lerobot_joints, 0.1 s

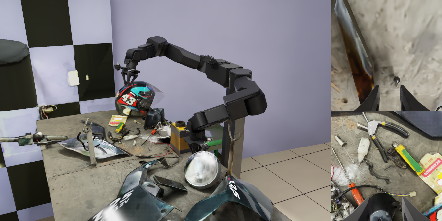R joints -113 13 105 -66 -114 -28 75, 590 -47 303, 25 10 -96, 37 -93 0, 31. L joints 88 -68 -108 87 -122 63 48, 358 394 32, -6 -10 -99, 99 8 -7, 20. Camera 988 1686 784, -32 -88 -34, -94 34 0
{"right_j1.pos": -112.7, "right_j2.pos": 13.3, "right_j3.pos": 105.3, "right_j4.pos": -66.0, "right_j5.pos": -113.5, "right_j6.pos": -28.2, "right_j7.pos": 74.7, "right_grip.pos": 31, "left_j1.pos": 87.8, "left_j2.pos": -67.9, "left_j3.pos": -107.6, "left_j4.pos": 86.6, "left_j5.pos": -121.5, "left_j6.pos": 62.5, "left_j7.pos": 48.1, "left_grip.pos": 20}

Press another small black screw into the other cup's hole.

{"right_j1.pos": -112.7, "right_j2.pos": 13.3, "right_j3.pos": 105.3, "right_j4.pos": -66.0, "right_j5.pos": -113.5, "right_j6.pos": -28.2, "right_j7.pos": 74.7, "right_grip.pos": 30, "left_j1.pos": 86.8, "left_j2.pos": -67.2, "left_j3.pos": -107.5, "left_j4.pos": 86.1, "left_j5.pos": -122.4, "left_j6.pos": 61.6, "left_j7.pos": 47.6, "left_grip.pos": 20}
